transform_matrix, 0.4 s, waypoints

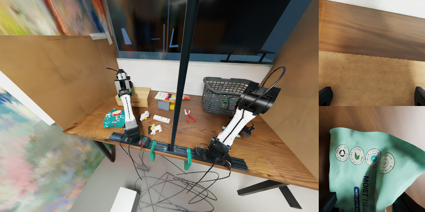R 226 -434 23, -8 -11 -99, -85 53 1, 53. L 558 567 128, 61 13 -78, 21 -98 1, 89. Camera -296 9 621, 76 17 -63, 22 -98 0
right matrix: -0.524 -0.848 -0.084 0.226 -0.841 0.530 -0.108 -0.434 0.136 0.014 -0.991 0.023; gripper: 0.053
left matrix: 0.762 0.207 0.613 0.558 0.165 -0.978 0.125 0.567 0.626 0.006 -0.780 0.128; gripper: 0.089

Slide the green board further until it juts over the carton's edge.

right matrix: -0.529 -0.848 -0.027 0.243 -0.837 0.527 -0.151 -0.447 0.142 -0.058 -0.988 0.060; gripper: 0.014
left matrix: 0.756 0.207 0.621 0.554 0.162 -0.978 0.129 0.564 0.635 0.004 -0.773 0.136; gripper: 0.090
